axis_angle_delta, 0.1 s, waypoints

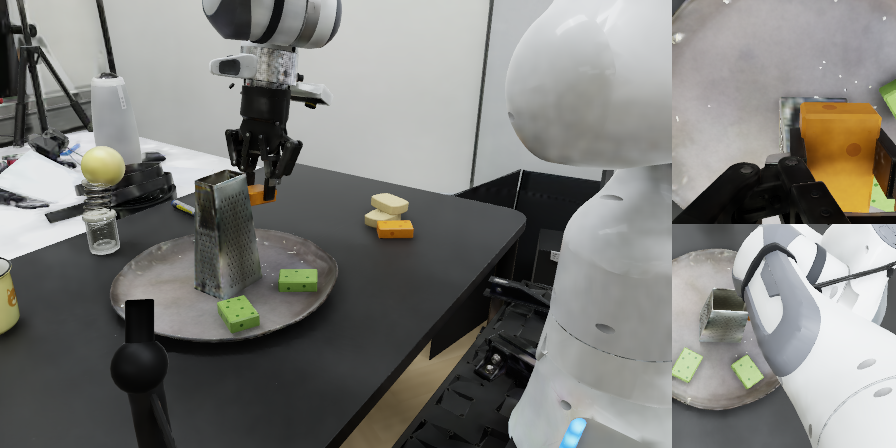R 544 -150 137, 0 17 -98, -100 -3 -1, 40. Camera -17 438 427, 52 -75 -40, -82 -57 1

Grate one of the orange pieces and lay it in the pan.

position: 0.6 -0.2 -2.5; rotation: -0.08 0.33 0.94 1.4; gripper: 0.1
